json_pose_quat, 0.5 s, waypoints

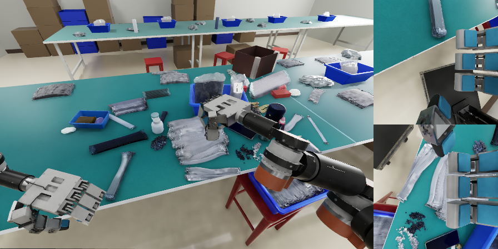R 564 -87 222, -6 -8 -99, -100 1 6, 0, tips -97 -75 129, -79 -81 110, -51 -89 94, -27 -105 90. L 310 350 81, 4 -3 -100, 31 -95 4, 17, tips -99 70 133, -89 98 124, -63 114 123, -35 125 114. Base. Head 0 41. Camera 126 1 655, 75 0 -66, 0 -100 1
{"right": {"position": [0.564, -0.087, 0.222], "rotation": [0.051, 0.704, -0.709, 0.009], "gripper": 0.000, "thumb": [-0.097, -0.075, 0.129], "index": [-0.079, -0.081, 0.110], "middle": [-0.051, -0.089, 0.094], "ring": [-0.027, -0.105, 0.090]}, "left": {"position": [0.310, 0.350, 0.081], "rotation": [0.019, 0.987, 0.157, 0.016], "gripper": 0.017, "thumb": [-0.099, 0.070, 0.133], "index": [-0.089, 0.098, 0.124], "middle": [-0.063, 0.114, 0.123], "ring": [-0.035, 0.125, 0.114]}, "base": [0.000, 0.000, 0.000], "head": [0.000, 0.717]}

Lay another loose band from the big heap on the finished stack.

{"right": {"position": [0.566, -0.164, 0.225], "rotation": [0.051, 0.704, -0.709, 0.010], "thumb": [-0.097, -0.075, 0.128], "middle": [-0.051, -0.089, 0.095], "ring": [-0.027, -0.105, 0.091]}, "left": {"gripper": 0.019, "index": [-0.088, 0.098, 0.124], "middle": [-0.063, 0.114, 0.122]}}
